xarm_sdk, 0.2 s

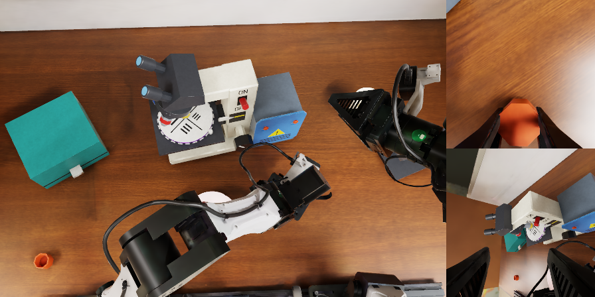R 292 -162 368, 65 66 -39, 2 -52 -85, 57. L 254 -135 19, 41 -29 -87, -58 -82 0, 32. Camera 24 44 888, 37 -3 -93, -4 -100 1
right.set_servo_cartesian([291.9, -162.3, 367.6, -114.5, -20.5, -35.5])
right.set_gripper_position(525)
left.set_servo_cartesian([254.1, -134.7, 18.5, -179.8, -29.8, -35.5])
left.set_gripper_position(296)

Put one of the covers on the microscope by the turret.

right.set_servo_cartesian([291.8, -162.1, 367.5, -114.5, -20.5, -35.4])
right.set_gripper_position(534)
left.set_servo_cartesian([255.6, -129.1, 56.1, -180.0, -30.0, -34.9])
left.set_gripper_position(195)
